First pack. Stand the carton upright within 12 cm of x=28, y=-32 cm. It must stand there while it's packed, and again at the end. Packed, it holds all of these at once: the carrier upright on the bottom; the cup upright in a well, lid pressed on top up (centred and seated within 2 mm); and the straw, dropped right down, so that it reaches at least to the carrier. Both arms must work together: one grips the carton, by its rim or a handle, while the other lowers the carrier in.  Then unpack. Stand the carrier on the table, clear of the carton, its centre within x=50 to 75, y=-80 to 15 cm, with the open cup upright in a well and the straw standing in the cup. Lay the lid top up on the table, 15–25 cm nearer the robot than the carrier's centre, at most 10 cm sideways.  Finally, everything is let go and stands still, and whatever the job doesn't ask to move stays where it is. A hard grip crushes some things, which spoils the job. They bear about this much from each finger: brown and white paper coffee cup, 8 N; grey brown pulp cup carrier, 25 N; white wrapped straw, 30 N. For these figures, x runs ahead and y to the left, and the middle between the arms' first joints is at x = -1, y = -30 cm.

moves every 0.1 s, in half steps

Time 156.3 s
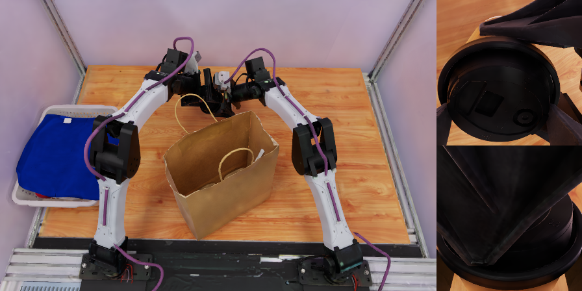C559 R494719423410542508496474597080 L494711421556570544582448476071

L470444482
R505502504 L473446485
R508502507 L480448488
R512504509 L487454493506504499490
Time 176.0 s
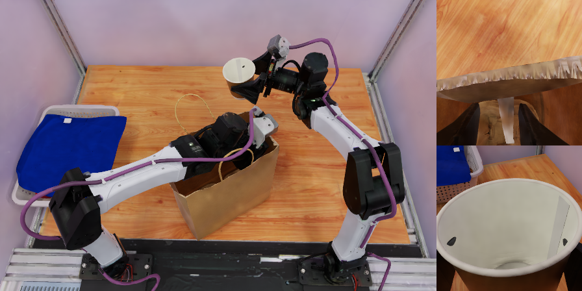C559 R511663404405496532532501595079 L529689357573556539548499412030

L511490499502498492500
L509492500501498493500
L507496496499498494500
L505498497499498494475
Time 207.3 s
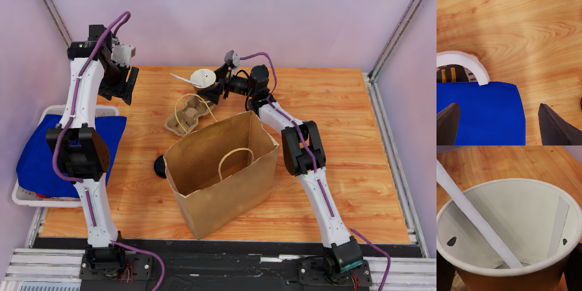C559 R484708437404491525524511597079 L424696412505593537596506474060

R477492495502494499500 L472464504509494500500
R478490494 L477466504509494500500
R478486494503494501500 L479470503509494500500
R479486495503494501500 L479470503509494500500
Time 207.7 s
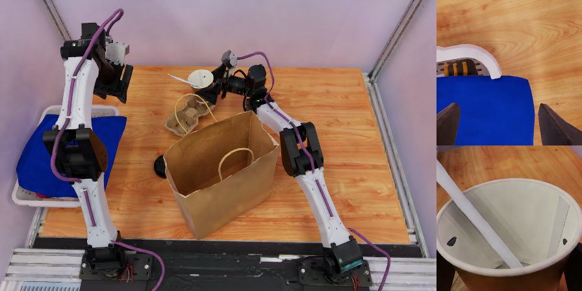C559 R482709437403492524523511597079 L421695412504592538597506476060

R479488495503494501500 L480468504509494500500
R483490493 L482468505509496500500
R485490494 L489470506509496500500
R487488493 L494476506507498501500
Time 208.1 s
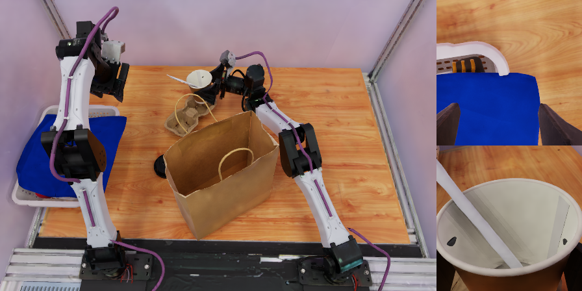C559 R481709437403492523522512597079 L419693412503592539597506478060

R490486494 L496482505507498501500
R490486494 L496482505507498501500
R490486494 L496482505507498501500
R490486494 L496482505507498501500
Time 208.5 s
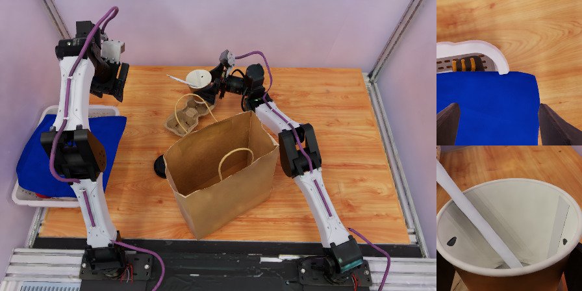C559 R480708437403492522521511597079 L419692412503592540597506478060

R493490495 L497484506505498502500
R496496497 L497490506
L497494506
L496502502
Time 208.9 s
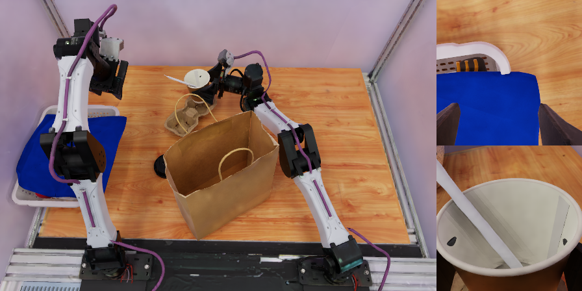C559 R479707436403491521520510597079 L419690412503591542597507478060

L496504502
L496504502
L496504502
L498504501
L498504501
L498504501
L499504503
L499504503
hold
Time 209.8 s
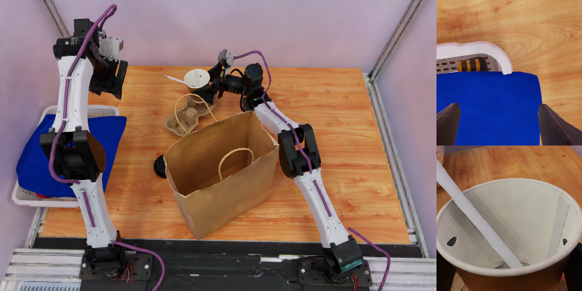C559 R479707436403491521520510597079 L419690412502591542597508478060

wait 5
L500504500
L500506500
L500506500
R502500499 L500506500
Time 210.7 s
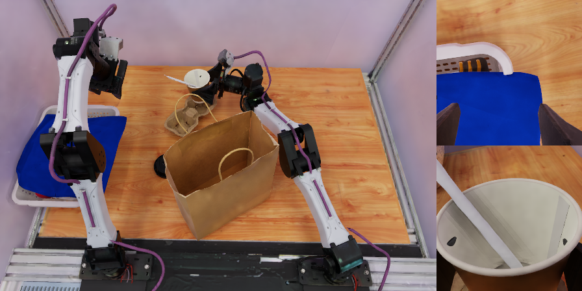C559 R479707436403491521520510597079 L419690413502591542597508478060

R501502497 L500506500
R500502496 L502504499
R501504493
R499512489
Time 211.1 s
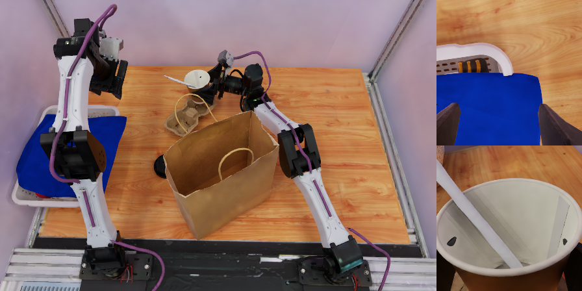C559 R479709436403492521520512597079 L419690413502591542597508479060

R497516486
R496516489505500502500
R495514491509500504500
R494516494509500504500
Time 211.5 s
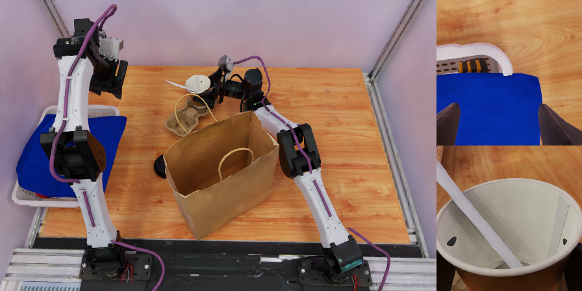C559 R480713435403492521520512597079 L419690413502591542597508479060

R494530494506500503500
R496538493
R494538494
R494528494
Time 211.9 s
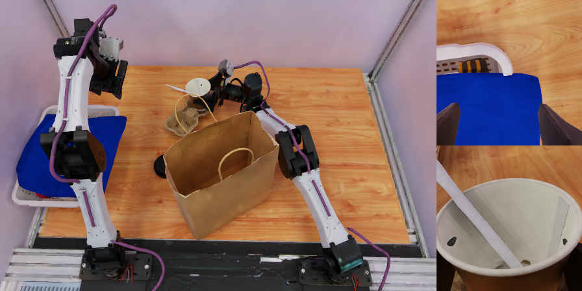C559 R480717435403492521520511597079 L419690413502591542597508479060

R494524494
R494518494
R494516494
R495516496
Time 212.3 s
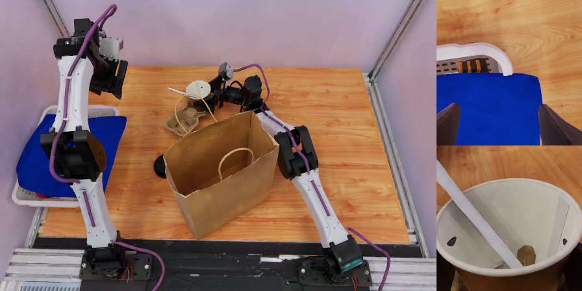C559 R480720435403492521520511597079 L419690413502591542597508479060

R495518496
R495514496
R495508496
R494500497
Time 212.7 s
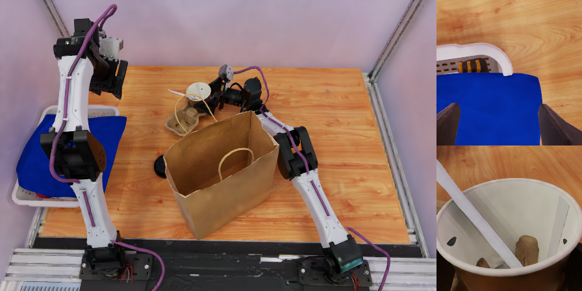C559 R480722435403492521520511597079 L419690413502591542597508479060

R494500497
R494500497
R494500497
R495500496
R494500497
R495500498
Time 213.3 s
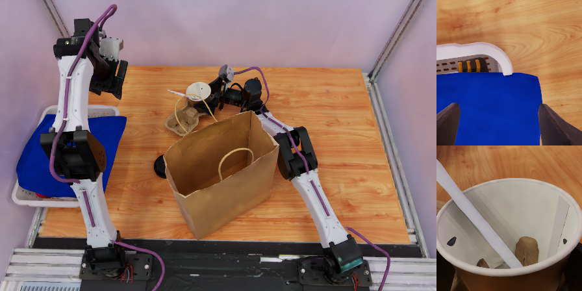C559 R480722435403491521520510598079 L419690413502591542597508479060

R495502496
R496504497
R496502497
R499504498
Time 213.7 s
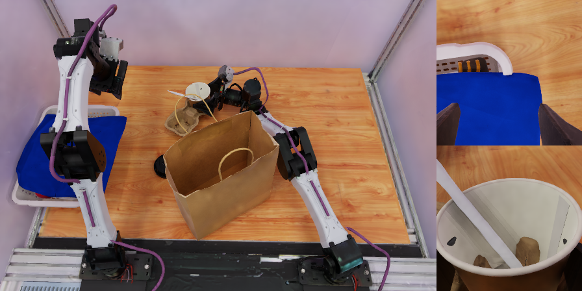C559 R479722434403490521520509598079 L419690413502591542597508479060

hold
hold
hold
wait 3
R500500500500500500507
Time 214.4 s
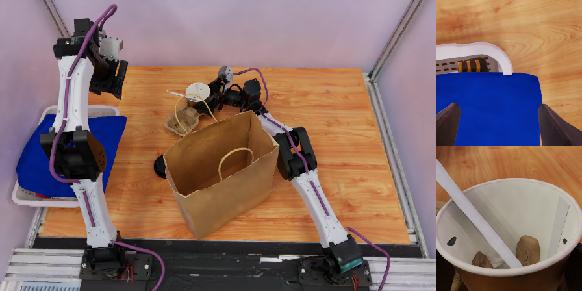C559 R479722434403491521520510598079 L419690413502591542597508479060

R500500500500500500507
R500500500500500500505
hold
hold
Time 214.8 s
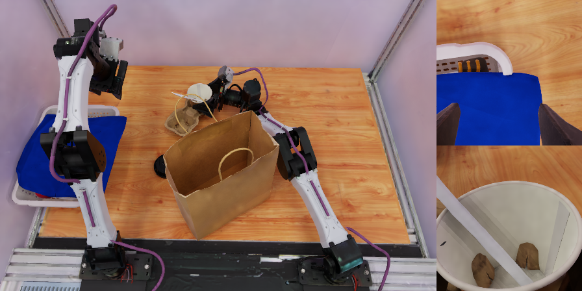C559 R479722434403491521520510598084 L419690413502591542597508479060

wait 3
R506496503
R512492505
R524488503
R536484499
R546476497
R550470495
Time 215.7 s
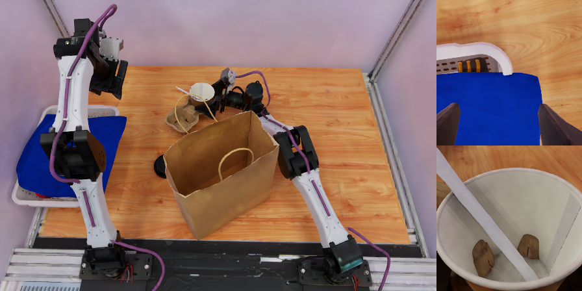C559 R482724434403490522522509597084 L419690413502591542597508479060

R567458493
R580448493
R571446493
R567438502
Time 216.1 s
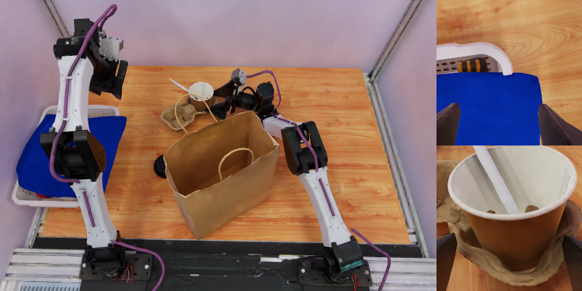C559 R492724433403492523522513597084 L419690413502591542597508479060

R556434506507496501500
R549426505510496501500
R541420505511496503500
R538416507514496504500
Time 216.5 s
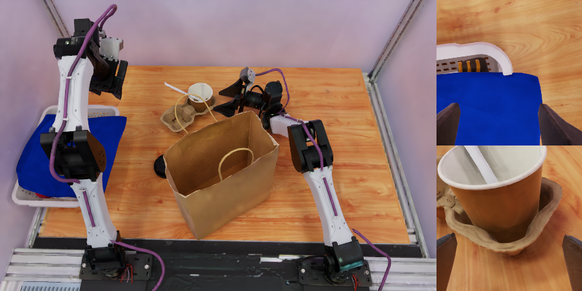C559 R498724433403493523522515596085 L419690413502591542597508479060

R535420506514496504500
R532426505513496502500
R530428504511496503500
R531428506511496503500
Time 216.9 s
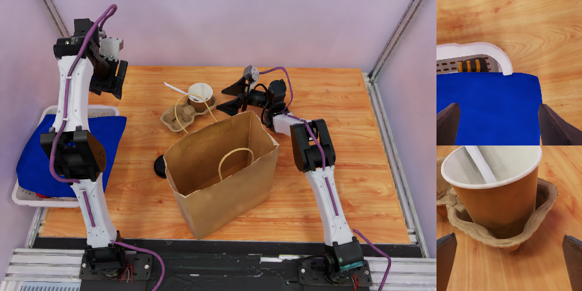C559 R500723433403493522521515597085 L419690413502591542597508479060

R531426506513498502500
R526428506513498502500
R521428505513498502500
R516430505513498502500
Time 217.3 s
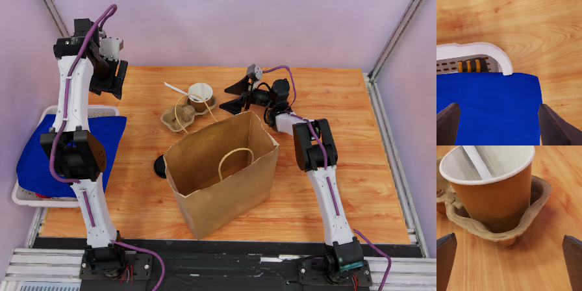C559 R503722434403493523521515596085 L419690413502591542597508479060

R515432503513498502500
R514432504513498502500
R514432504513498502500
R511436503513498502500
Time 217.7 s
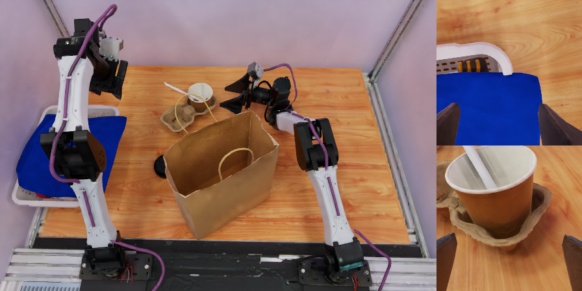C559 R503718434403491521520513597085 L419690413502591542597508479060

R508452502510498501500
R505480502
R501504502
R498516501
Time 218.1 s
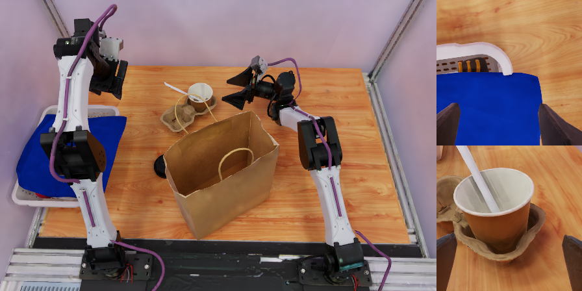C559 R505711435403490521520508598085 L419690413502591542597508479060

R499516503
R499516503
R498516501
R498516501
R498516501
R498516501
R498516501
R498518501
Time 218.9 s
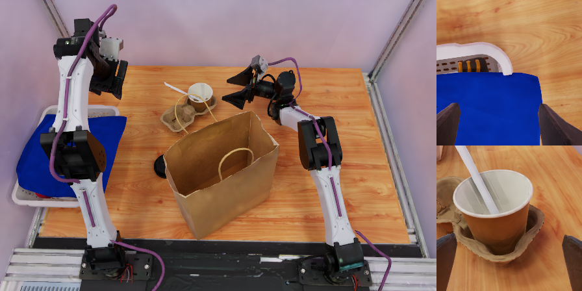C559 R505711435403490521520508598085 L419690413502591542597508479060

R500518500
R500514500
R500506500
hold
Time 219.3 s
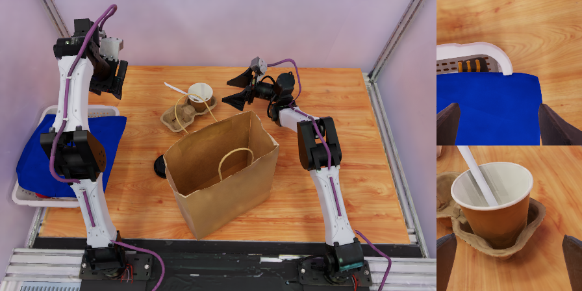C559 R505713435403490521520510598085 L419690413502591542597508479060

hold
hold
hold
hold
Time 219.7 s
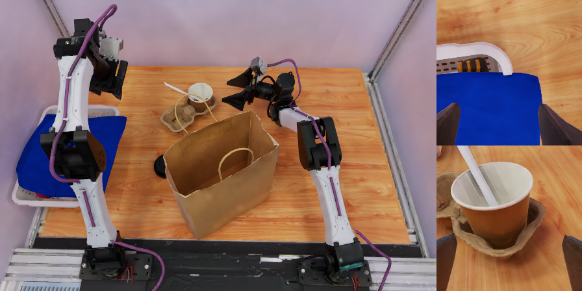C559 R505713435403490521520510598085 L419690413502591542597508479060

hold
hold
hold
hold
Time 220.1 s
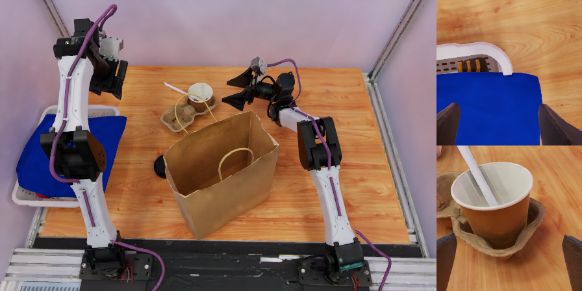C559 R505713435403490521520510598085 L419690413502591542597508479060

hold
hold
hold
hold
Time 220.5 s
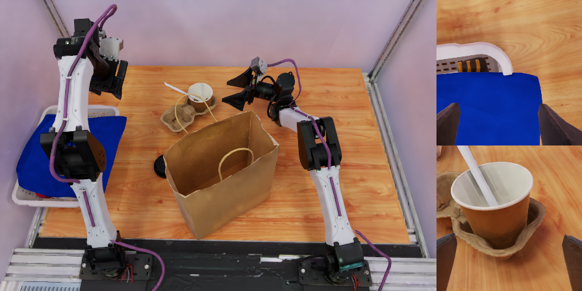C559 R505713435403490521520510598085 L419690413502591542597508479060

done
